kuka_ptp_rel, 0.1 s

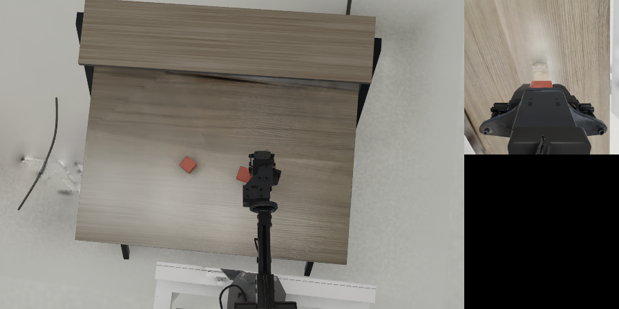R joints 7 0 15 -3 76 107, 291 29 142, -2 -2 -100, -98 18 1, 29. Camera 177 73 1303, 13 2 -99, 12 -99 0

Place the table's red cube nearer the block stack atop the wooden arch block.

PTP_REL {A1 -0.07, A2 0.02, A3 0.05, A4 -0.02, A5 -0.06, A6 -0.04}
GRIP(0.0)
